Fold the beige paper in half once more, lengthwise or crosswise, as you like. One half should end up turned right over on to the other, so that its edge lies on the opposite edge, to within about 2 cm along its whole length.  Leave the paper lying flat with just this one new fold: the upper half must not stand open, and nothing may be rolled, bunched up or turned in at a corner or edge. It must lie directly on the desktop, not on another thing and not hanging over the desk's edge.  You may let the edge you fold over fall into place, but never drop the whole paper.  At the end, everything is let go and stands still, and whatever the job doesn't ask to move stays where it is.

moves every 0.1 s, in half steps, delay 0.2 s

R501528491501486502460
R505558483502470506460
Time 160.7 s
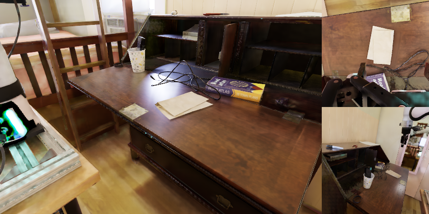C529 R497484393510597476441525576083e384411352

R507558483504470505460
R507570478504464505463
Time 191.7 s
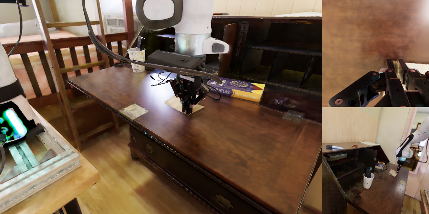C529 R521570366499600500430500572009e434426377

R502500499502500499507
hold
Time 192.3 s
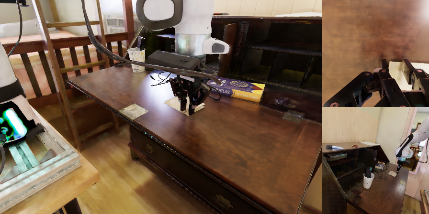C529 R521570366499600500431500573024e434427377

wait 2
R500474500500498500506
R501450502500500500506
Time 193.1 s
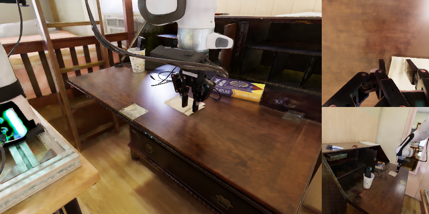C529 R523565366500600500430500571036e432425375

R453372529503504501533
R455424518503504501525
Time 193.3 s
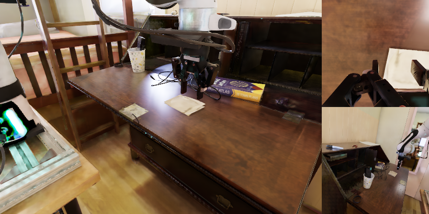C529 R523554367500600499429501571054e426421372

R461472505501504502515
R466500499497504503506
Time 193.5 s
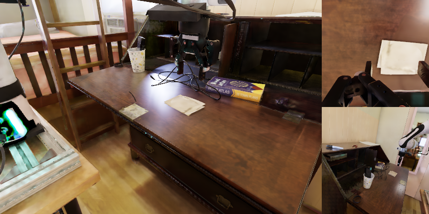C529 R522543370501600501429500571072e419417367

R470508498495504504500
R475506500496504501500
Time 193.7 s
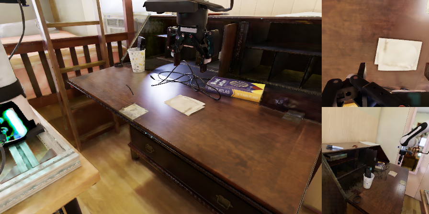C529 R521540371501600502429499571083e416416365

R482500502
R488496502
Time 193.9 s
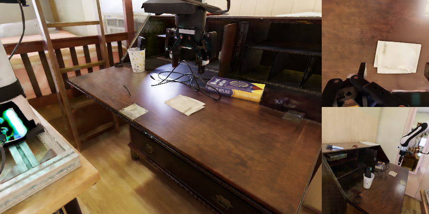C529 R519541370500600500430500571083e416416365

R494492500
R500492500
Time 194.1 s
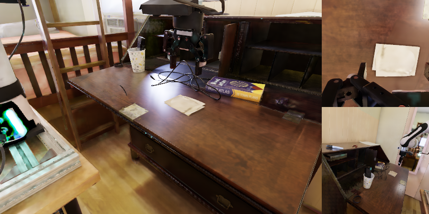C529 R518542370499600500430500572083e416415365

R502496499
hold
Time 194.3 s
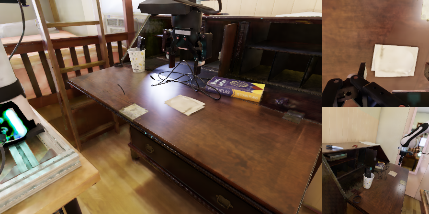C529 R517541370499600500431500572083e415415364

R504502501
R504504501
